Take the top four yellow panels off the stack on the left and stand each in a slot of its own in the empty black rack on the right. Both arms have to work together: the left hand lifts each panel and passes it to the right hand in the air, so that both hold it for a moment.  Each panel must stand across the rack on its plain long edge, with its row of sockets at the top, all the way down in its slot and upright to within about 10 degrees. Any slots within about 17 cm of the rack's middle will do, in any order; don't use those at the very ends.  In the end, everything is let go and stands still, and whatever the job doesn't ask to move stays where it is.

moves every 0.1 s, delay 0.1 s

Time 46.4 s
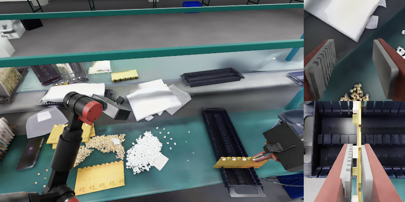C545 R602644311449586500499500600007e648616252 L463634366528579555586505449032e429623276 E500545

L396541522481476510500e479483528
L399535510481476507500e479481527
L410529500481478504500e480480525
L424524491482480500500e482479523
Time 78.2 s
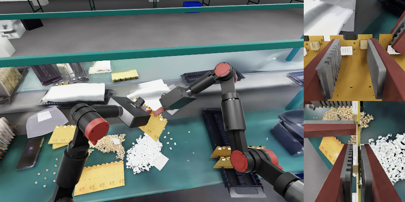C545 R502618347428569496555560558006e568606293 L495618354555560558572500431023e436626268 E500545

L500499500500500500507
hold
hold
hold
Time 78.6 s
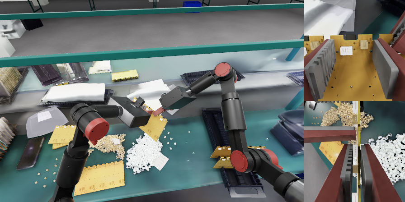C545 R502618347428569496555560558006e568606293 L495618354555560558572500431032e436626268 E500545

L493492493
L487483486
L491488491
L498497498
hold
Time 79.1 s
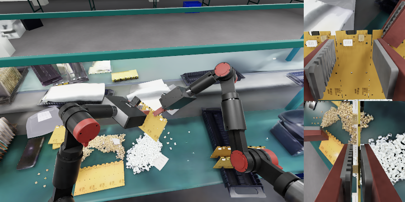C545 R502618347428569496555560558006e568606293 L492614350555560558572500431032e436626268 E500545

hold
R504501501501499500495e503501500
R514504504503498500495e510503502
R529508508506496499495e521506503
R543512510509494498495e531508504
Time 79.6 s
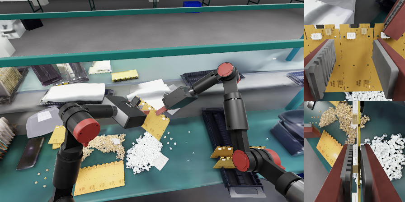C545 R507619349428569497554558561006e572607294 L492614350555560558572500431032e436626268 E500545

R554514511511492497494e540510503
R564516509513491496494e547510501
R573517505514489495495e553511497
R578518500515488494495e558509493
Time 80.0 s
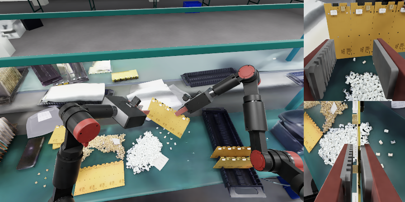C545 R531625353431573501547543577006e589610295 L492614350555560558572500431032e436626268 E500545

R581517495515487493495e560507489
R582515489513485493494e561503485
R580513483512484493495e560499482
R575510479511485492494e556498478
